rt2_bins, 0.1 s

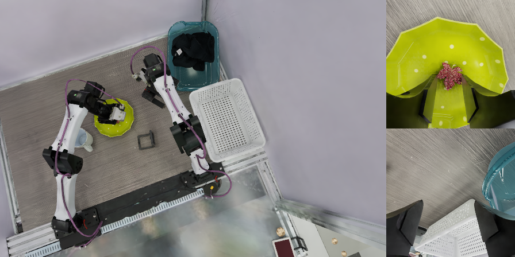R 376 -272 131, 11 11 -99, 64 -77 -1, 86. L 399 -5 31, -30 -44 -85, -85 52 3, 42. Camera 9 -263 1107, 19 -7 -98, -35 -94 0

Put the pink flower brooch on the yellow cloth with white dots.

0 128 128 128 128 128 128 1 128 128 128 128 128 128 152
